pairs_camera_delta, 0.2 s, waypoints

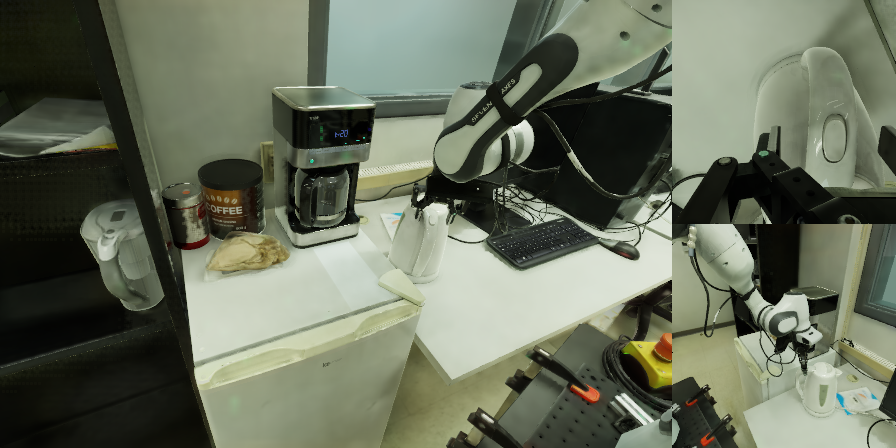R 251 -10 835, -5 74 67, -99 -14 9, 71. Camera 659, 7 -83 -55

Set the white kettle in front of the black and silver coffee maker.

position x=+0 y=+7 z=+16 rotation rx=+0.1 ry=+0.1 rz=-0.1 grip=-1
